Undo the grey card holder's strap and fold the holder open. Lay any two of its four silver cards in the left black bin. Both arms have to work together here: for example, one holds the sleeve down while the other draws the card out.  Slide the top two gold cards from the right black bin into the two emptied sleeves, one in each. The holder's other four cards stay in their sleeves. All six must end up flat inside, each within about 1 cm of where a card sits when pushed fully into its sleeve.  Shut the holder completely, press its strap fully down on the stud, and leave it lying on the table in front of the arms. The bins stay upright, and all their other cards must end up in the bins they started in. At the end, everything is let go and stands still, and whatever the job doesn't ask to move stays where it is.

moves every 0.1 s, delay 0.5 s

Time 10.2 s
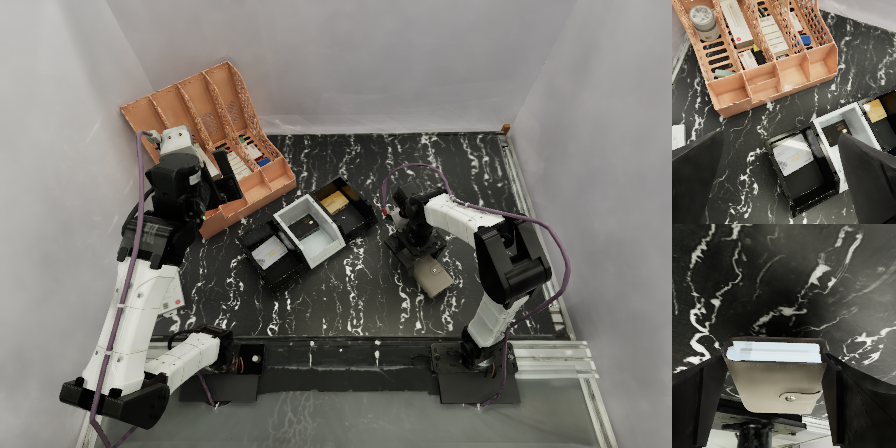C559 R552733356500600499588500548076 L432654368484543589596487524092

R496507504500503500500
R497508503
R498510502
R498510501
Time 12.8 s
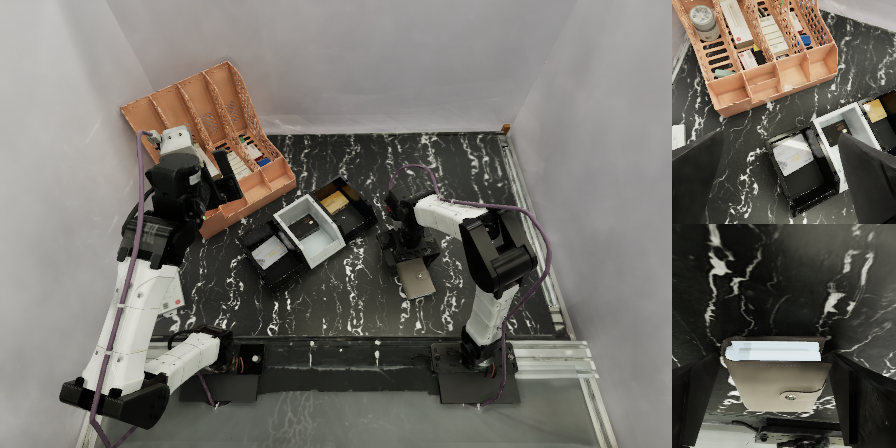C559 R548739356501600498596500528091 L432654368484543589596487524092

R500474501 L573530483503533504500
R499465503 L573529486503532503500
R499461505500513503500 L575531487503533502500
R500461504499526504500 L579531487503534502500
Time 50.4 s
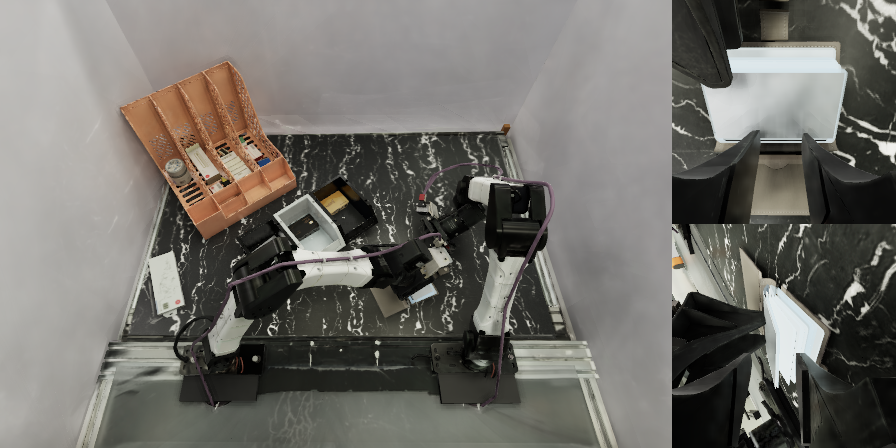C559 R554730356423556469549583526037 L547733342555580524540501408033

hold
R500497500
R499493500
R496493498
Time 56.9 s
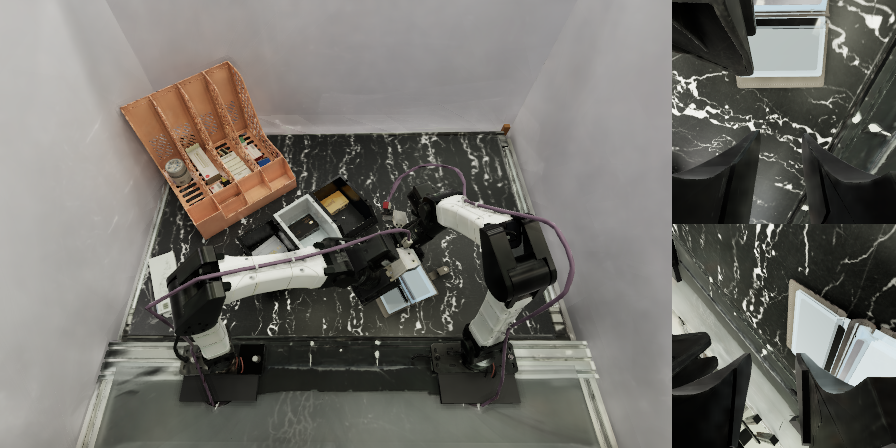C559 R535722348433571479565570529037 L521715331547586520539500408038

R526507510497497511500 L514509507497499509507
R522513509497497510500 L514512507497500509500
R515514506498497510500 L510515505496500510500
R511514506498497509500 L511515506496500510500
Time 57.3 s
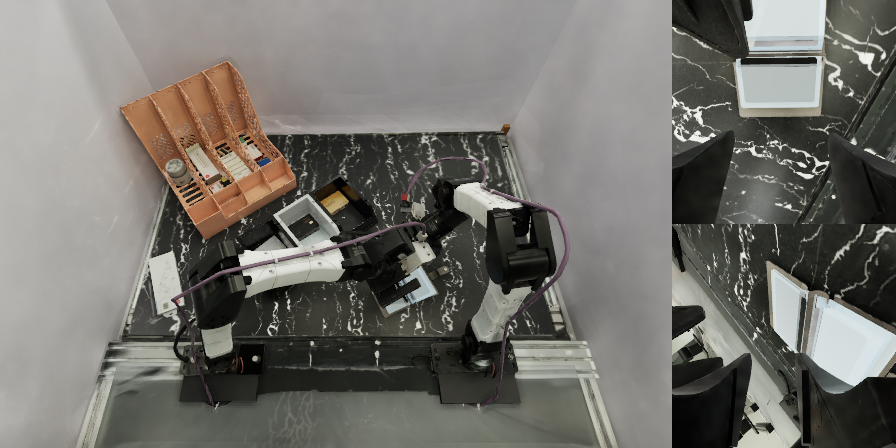C559 R544722351431568475562573528037 L531716335547586520539500408085

R507510505498498508500 L503513503497499508500
R505506505499500507500 L497514500497499508500
R503502505499500506500 L494513498498500507500
R501501505499501505500 L498513500498500505500
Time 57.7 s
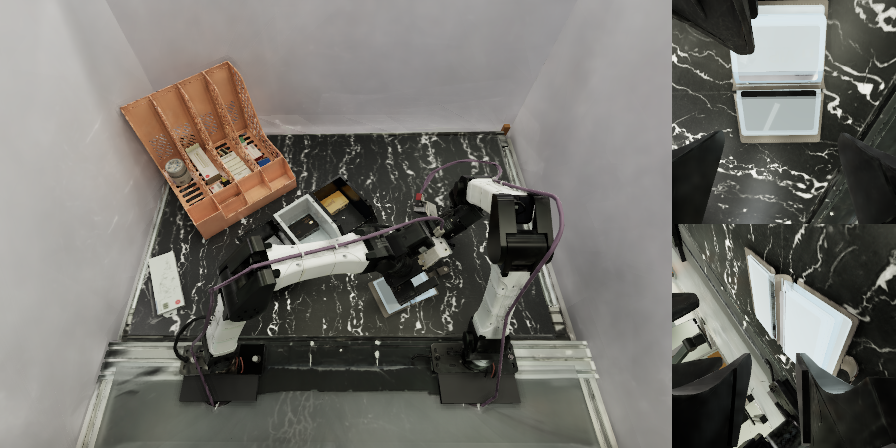C559 R552727353427563472557578527037 L541717339544588518539500408092

R501502504498501505500 L499514500498500505500
R501503504497501505500 L498513500498500505500
R501502504497501505500 L498510500499500504500
R500501504497502504500 L496509499499500504500
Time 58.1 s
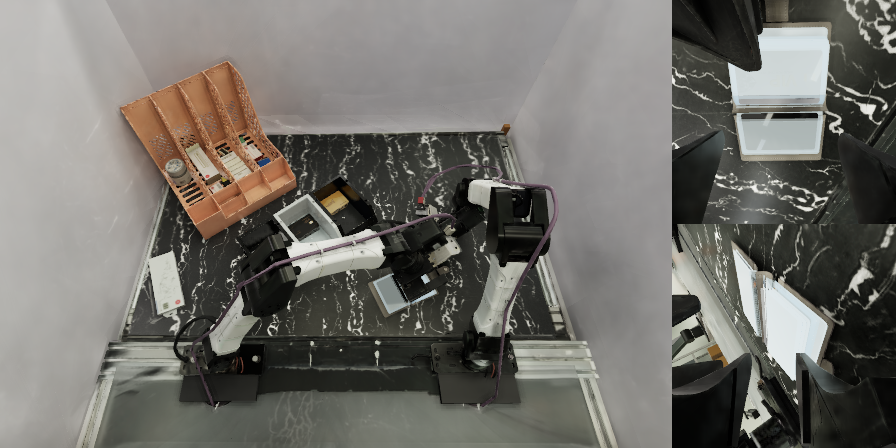C559 R554730354426560470553580528037 L545721341541590517539500408092

R500499503498502504500 L494510498499500504500
R500498503498502504500 L494511498499500503500
R500498503498502504500 L495509498499500503500
R500498503498502504500 L495508498499499503500
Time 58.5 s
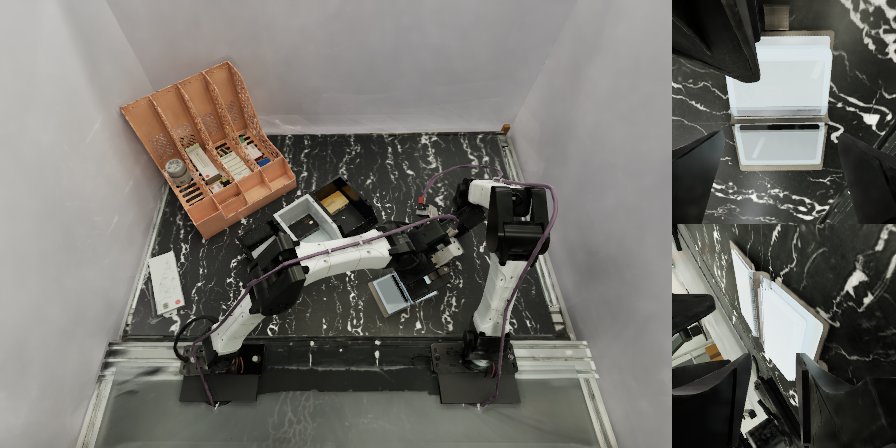C559 R554731354425559469552580528037 L547724342539590517539500408092

R499499503498501503500 L494507498499499503500
R499499501498501502500 L494507498499499503500
L494506498
L494506498
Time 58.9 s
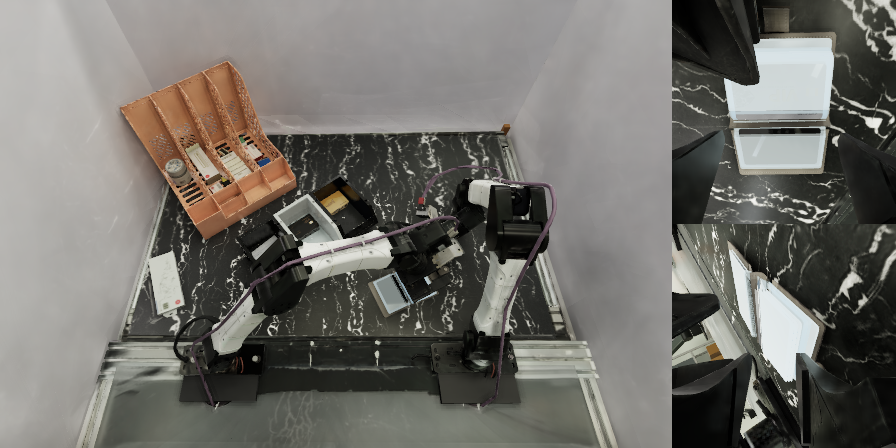C559 R555731354425558470552581528037 L547725342539591517539500408092

L494506498
L495506498
L495506498
L495506498
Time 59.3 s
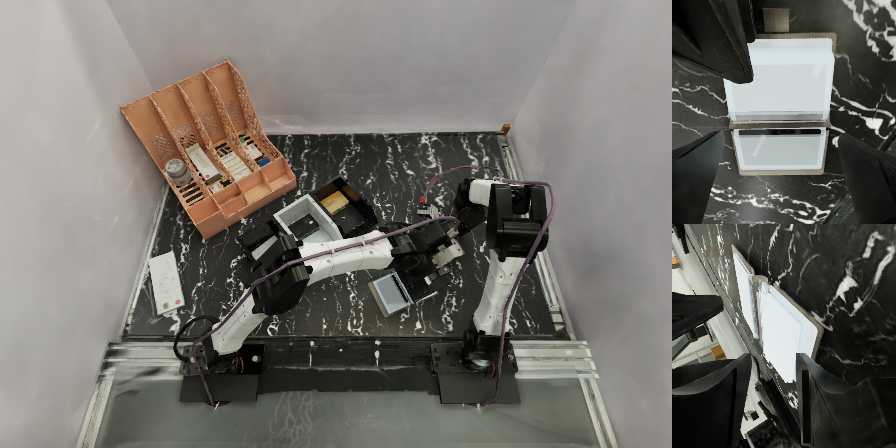C559 R554731355423556470550583526037 L547725342539591516539500408092

L495505498
L495503498
L496502499
L498500499
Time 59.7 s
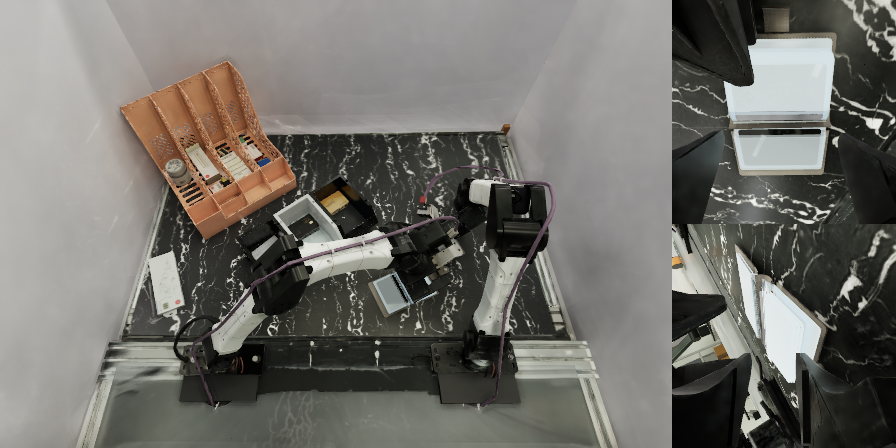C559 R554731355423556470550583525037 L547726342538591516539500408092

hold
hold
hold
L501498500
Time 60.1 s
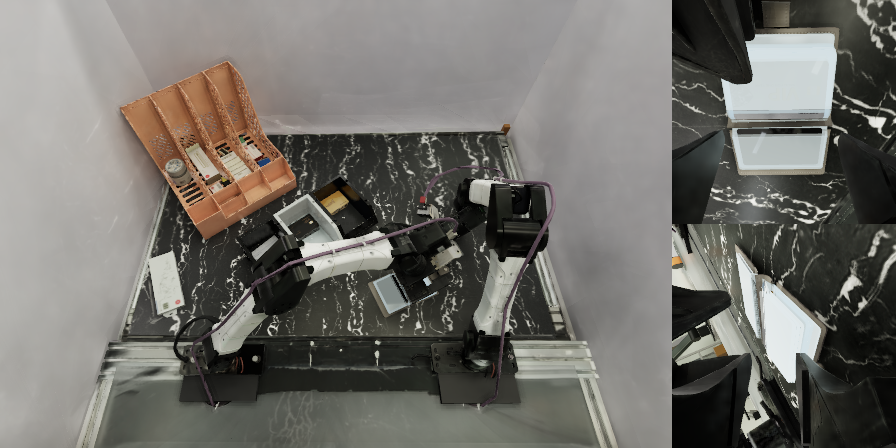C559 R554731355423556470550583525037 L545727342537592516539500408092

L501498500
L501498500
L501498500
L501498500
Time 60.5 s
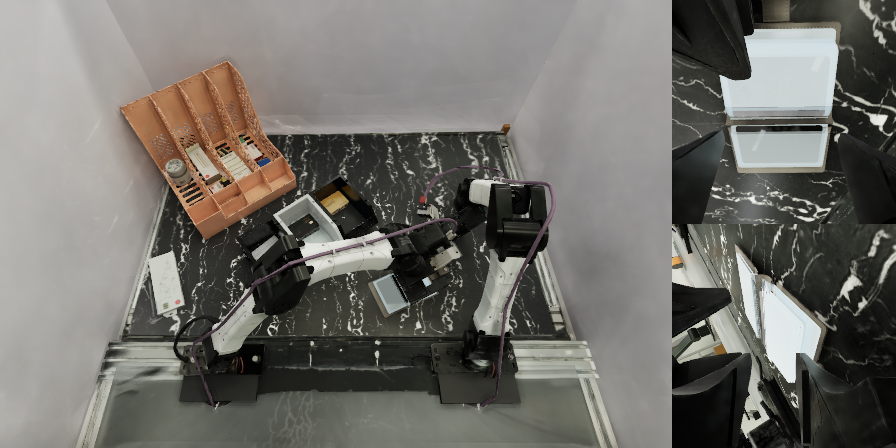C559 R554731355423556470550583525037 L545727341536592516539500408092

hold
R499504499 L502503502
R498507497 L503507503
R498511496 L503512504500499499500
R497514495 L503516504
R498512494 L503515504
R498511495 L503514504500498499500
R499510496 L504510504
R498510495 L504510504
R498510494497500500500 L504511504
R498509494497500500500 L503512504
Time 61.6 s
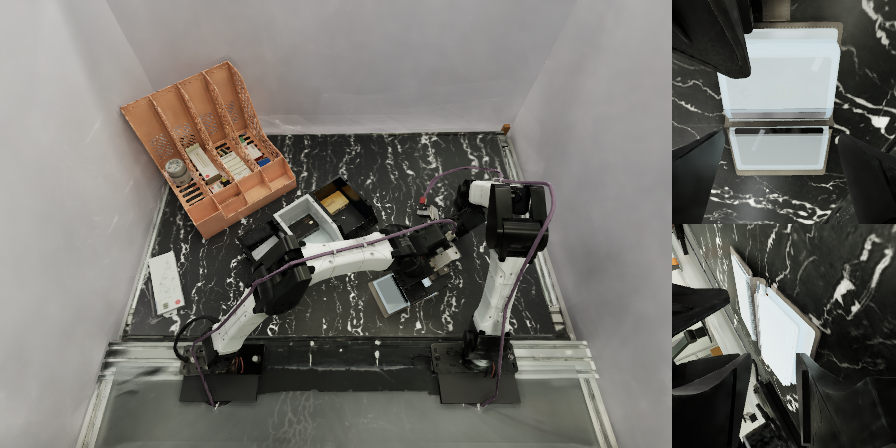C559 R554733355423557471550582527037 L545730341535592515540500408092

R499509494497500500500 L503512504
R499508494497500500500 L503512504
R499508494497500500500 L504511504
R498507493497500500500 L504509504
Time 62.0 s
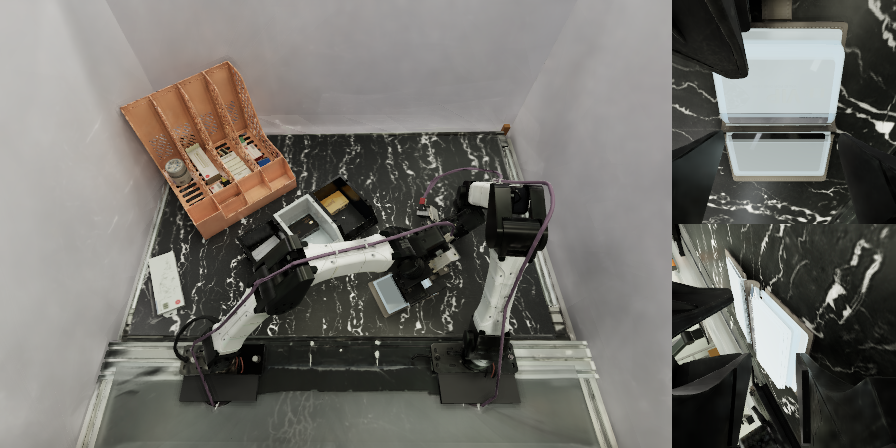C559 R554734355423557471550582528037 L545731341536592516540500409092

R498506493 L503507504
R498506493 L503506503
R499506493 L502505503
R499506494 L502505503
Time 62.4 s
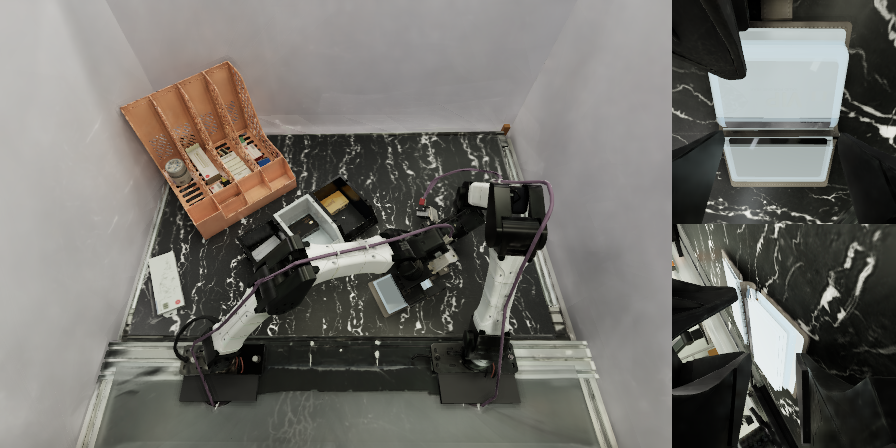C559 R554735355423557471550582528037 L545733341535592516541500409092

R499506494 L501504503
R499506494 L501502502
R499506494 L501501502
R499506494 L501500502
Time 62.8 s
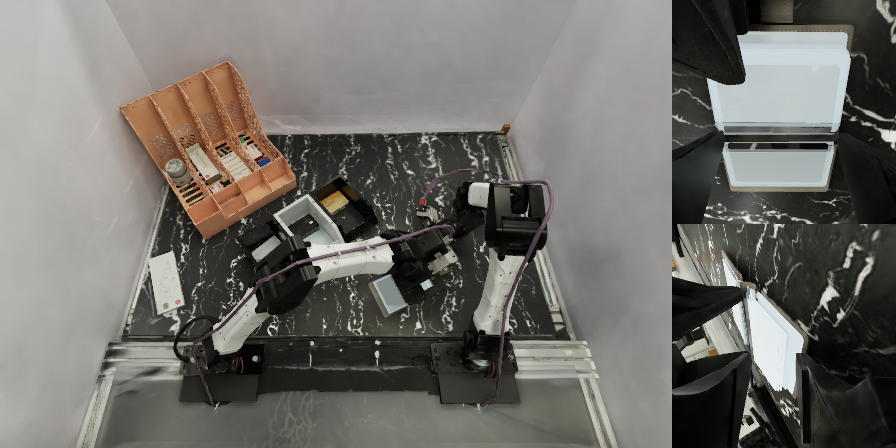C559 R554735355423557472550582527037 L545734342536592516541500409092

R499506494 L501500502
R499506494 L501500502
R499506494 L501500502
R499506494
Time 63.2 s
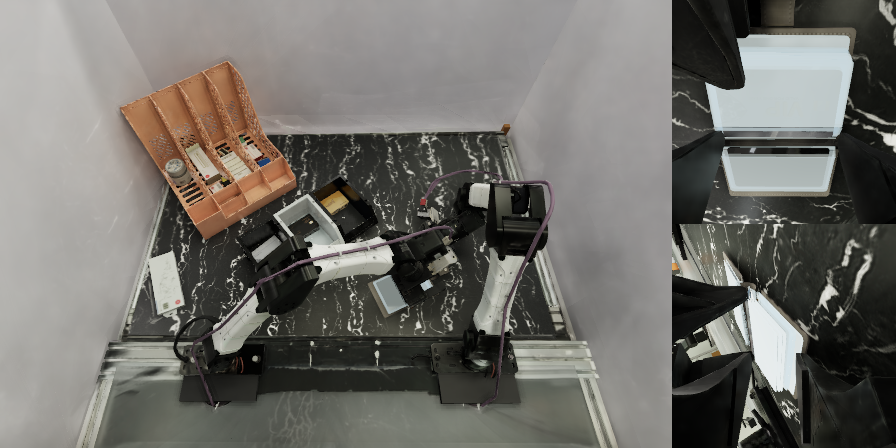C559 R554735355422556472550583526037 L545735342536592516541500409092

R499506494
R499506494498497499500
R499506494499497499500
R499506494
R499506494
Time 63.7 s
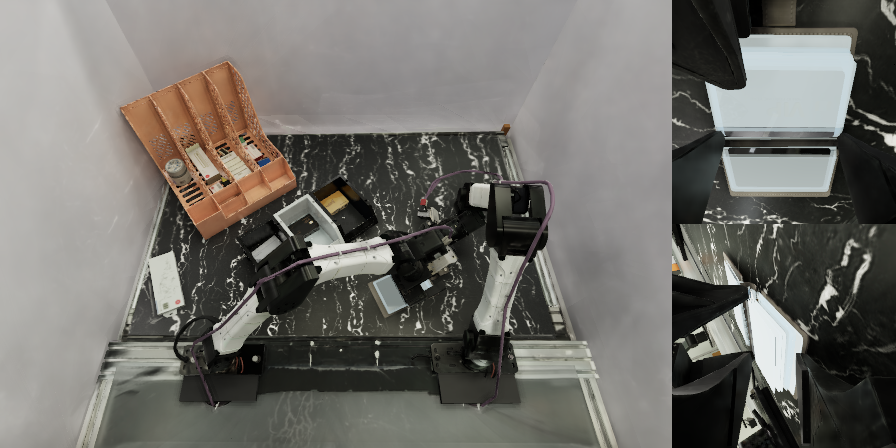C559 R554735355422556472550583525037 L545735342536592516541500409092

R499506494 L501500500501500500495
R499506494 L501500500501500500495
R499506494 L501500501501500500492
R499506494 L501500501501500500492
R499506494 L501500501501500500493
R499506494
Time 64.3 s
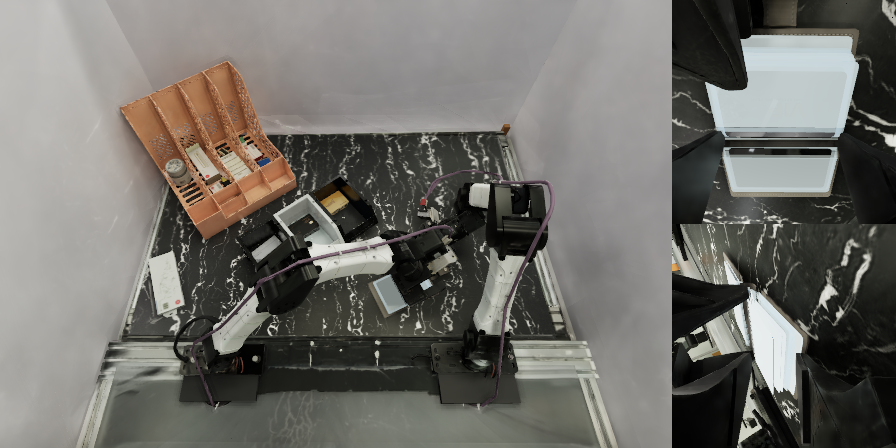C559 R554735355422556472550583525037 L545735342536592516541500409091

R499506494
R499506494
R499506494
R499506494
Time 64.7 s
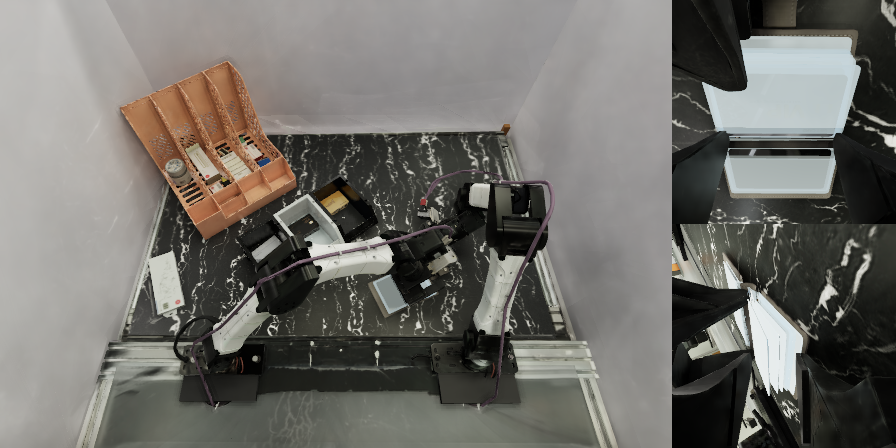C559 R554735355422556472550583525037 L545735342536592516541499409081

R499506495
R499506494
R499506494
R499506494
R499506494499497499500
R499506495
R499506494
R499506494
R499506494
R499506494
R499506495
R499506495
R499506495 L499495500
R499506494 L498491500
R499506495 L498490500500499500512
R499506495 L498488500500499500512
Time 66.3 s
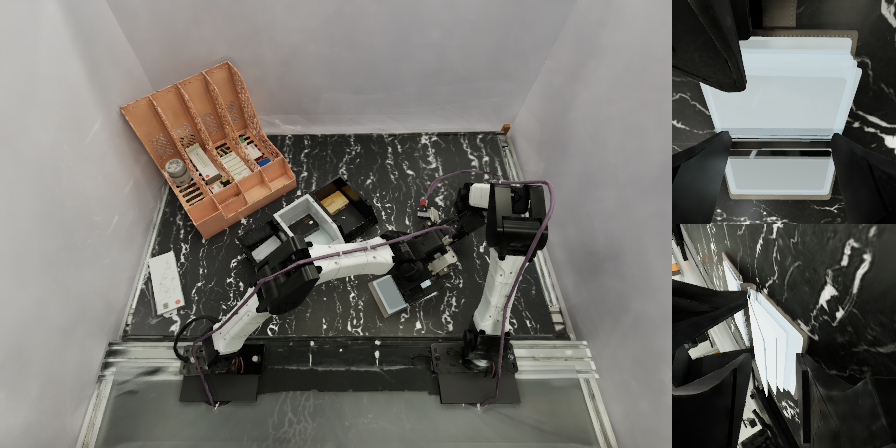C559 R554735355422556472550583525037 L545735342536592516541500409080

R499506494 L497487499500499500509
R499506495 L499485496
R499506495 L499485496
R499506495 L499486496
R499506494 L500486496
R499506494 L500486496
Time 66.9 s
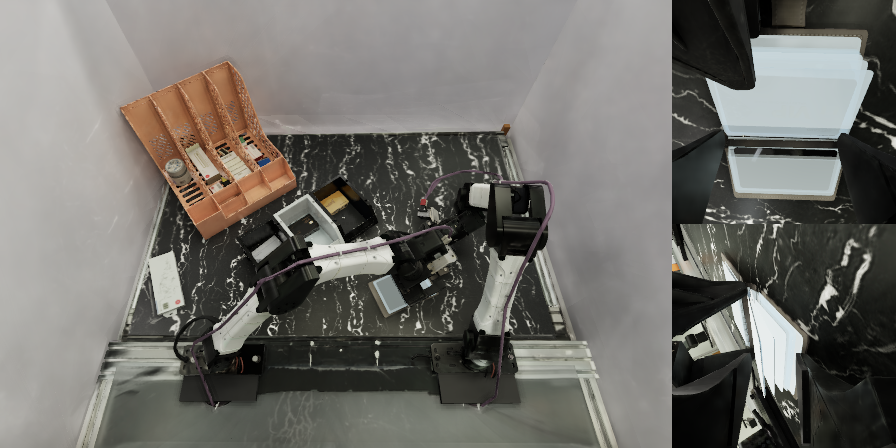C559 R554735355422556472550583525037 L545735343535592518542502409092

R499506494 L500486496
R499506495 L500486496
R499506495 L500486496
R499506494499497499500 L499488496
R499506495 L499490495
R499506495 L497492494497500499500
R499506495 L497493494
R499506495 L497494495
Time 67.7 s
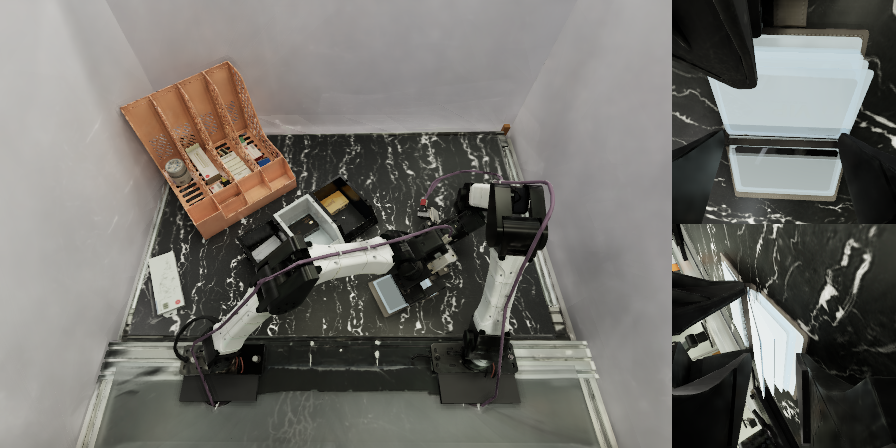C559 R554735355422556472550583525037 L545734343535592519542503409092

R499506495 L498497496
R499506495499497499500 L498502496
R499506495499497499500 L497505497
R499506495499497499500 L498506497
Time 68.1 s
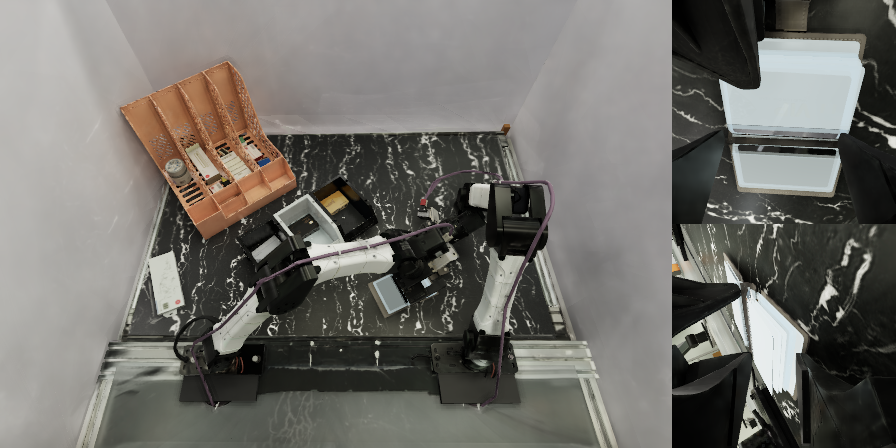C559 R554735355422556472550583525037 L545733343535592519543503410092

R499506495499497499500 L498506498
R499506495499497499500 L498505499
R500506495499497499500 L498505499
R500506495 L498505499
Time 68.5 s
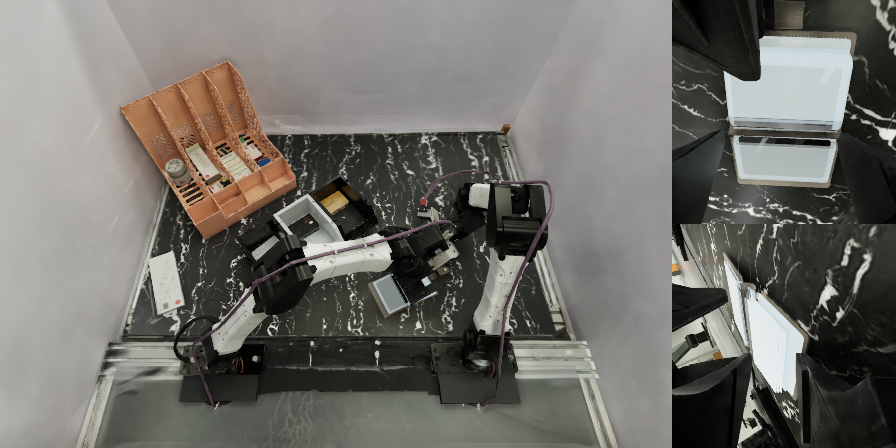C559 R554735355422556472550583525037 L545730343537591518543501410092

R499506495499497499500 L498505499
R499506495499497499500 L499504500
R500506495 L500503500
R499506495499497499500 L500502501
R499506495499497499500
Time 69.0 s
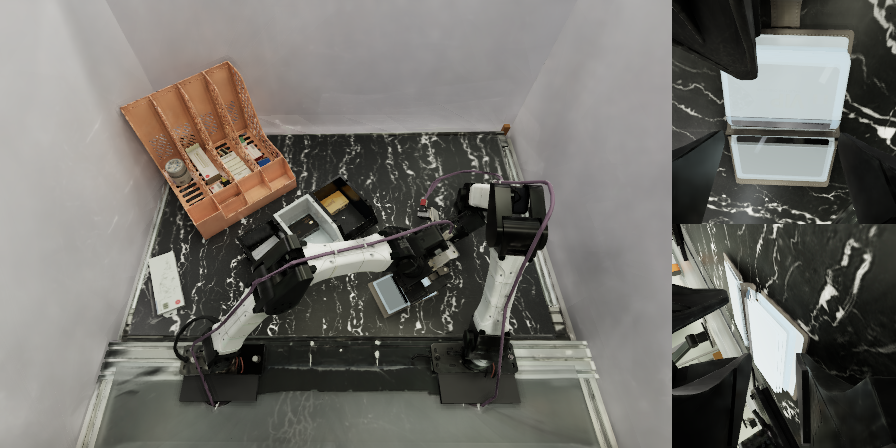C559 R554735355422556472550583525037 L545731342536591518543500410092

R499506495499497499500
R499506495499497499500
R500506495
R499506495
R500506495
R499506495499497499500
R499506495499497499500
R499506495499497499500
R499506495499497499500 L501504500
R499506495499497499500 L501506500
R500506495 L502508501
R500506495 L503509501500501500500
R499506495499497499500 L503509501
R499506495499497499500 L503510501
R500506495 L502511501
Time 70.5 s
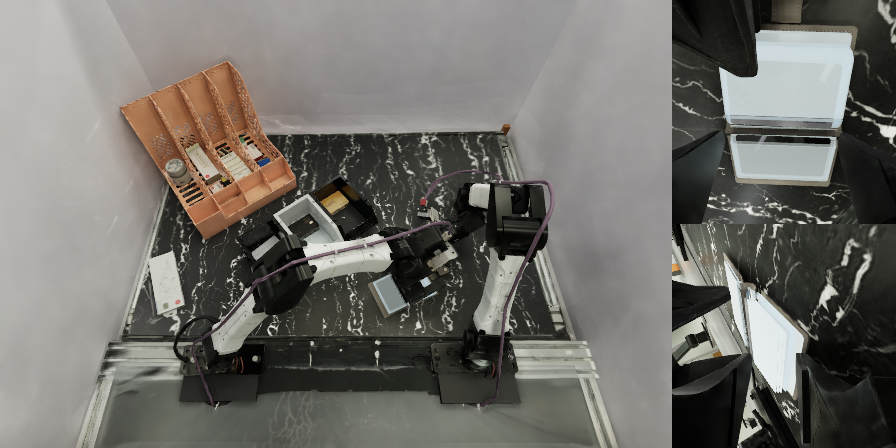C559 R554735355422556472550583525037 L544732342536592517543500410092

R500506495499497499500 L502512500
R499505495499497499500 L502511500
R499506495499497499500 L502509500
R500506495499497499500 L502508500
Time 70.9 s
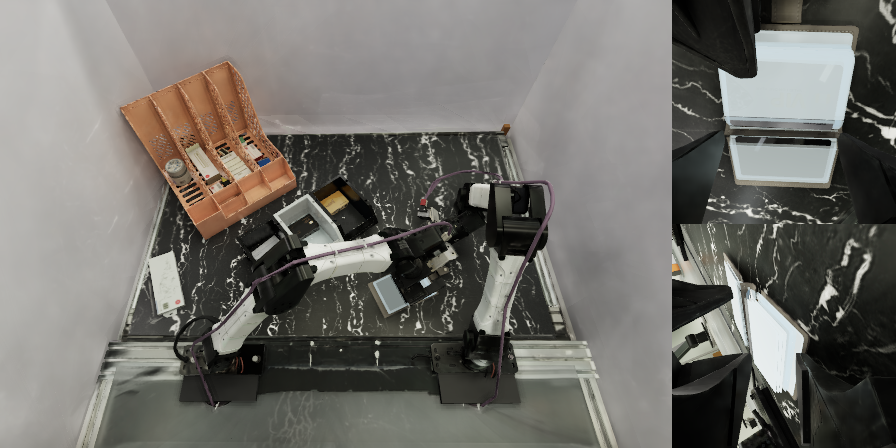C559 R554735355422556472550583525037 L544732342536592517543500410092

R500506495 L502507500
R499506495499497499500 L502507500
R499506495499497499500 L502506500
R500506495 L502506500
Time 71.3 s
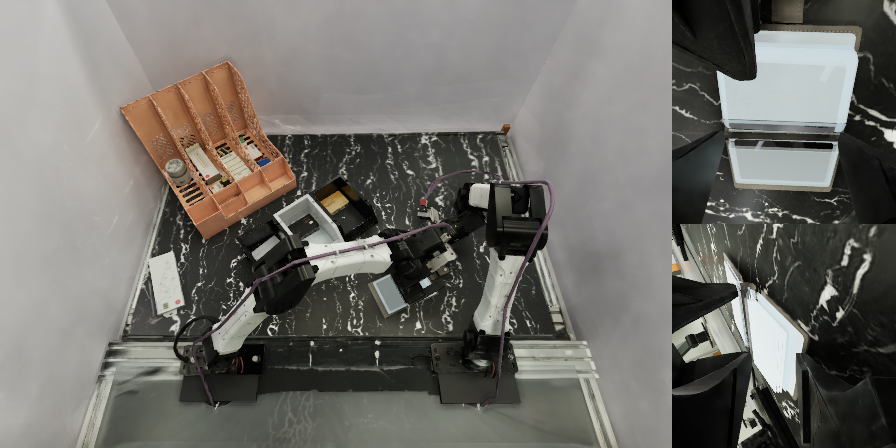C559 R554735355422556472550583525037 L544733342536592517543500410092

R499506495499497499500 L502504500
R499506495499497499500
R499506495499497499500
R500506495499497499500
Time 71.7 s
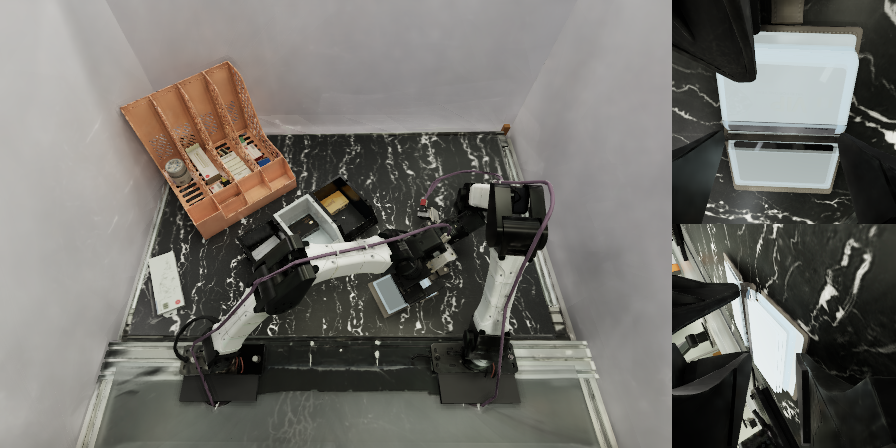C559 R554735355422556472550583525037 L545734343536592517543500410092

R499506495499497499500 L502499501
R500506495499497499500 L502499501
R500506495 L502498501
R500506495 L502498501
